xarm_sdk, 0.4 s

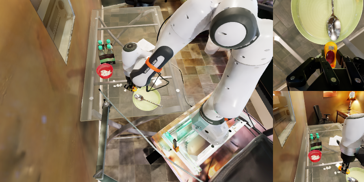R 412 246 67, -1 0 -100, -39 92 0, 33. Camera -49 527 898, 44 -29 -85, -56 -83 0
arm.set_servo_cartesian([412.5, 246.5, 67.4, 179.9, -0.8, -157.1])
arm.set_gripper_position(320)

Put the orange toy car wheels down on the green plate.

arm.set_servo_cartesian([363.7, 199.2, 65.8, 179.9, 0.1, -151.9])
arm.set_gripper_position(0)
